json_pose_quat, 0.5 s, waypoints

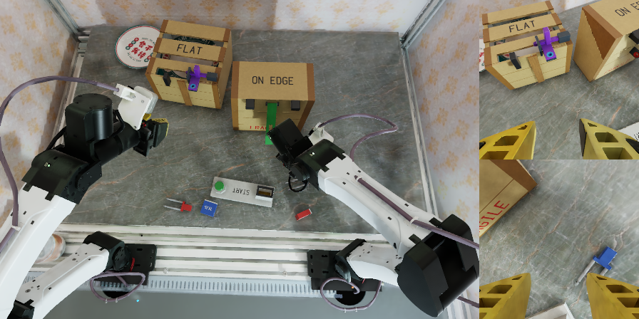R 263 -168 96, 37 -9 -92, -61 -78 -17, 48. L 300 178 249, 70 -36 -62, -45 -89 0, 37. Camera 10 -29 844, 32 2 -95, 3 -100 -1
{"right": {"position": [0.263, -0.168, 0.096], "rotation": [0.020, -0.922, 0.334, -0.195], "gripper": 0.048}, "left": {"position": [0.300, 0.178, 0.249], "rotation": [0.102, 0.874, -0.210, 0.425], "gripper": 0.037}}

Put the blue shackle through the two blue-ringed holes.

{"right": {"position": [0.235, -0.203, 0.076], "rotation": [0.033, -0.869, 0.492, -0.039], "gripper": 0.047}, "left": {"position": [0.301, 0.178, 0.249], "rotation": [0.102, 0.873, -0.212, 0.426], "gripper": 0.036}}
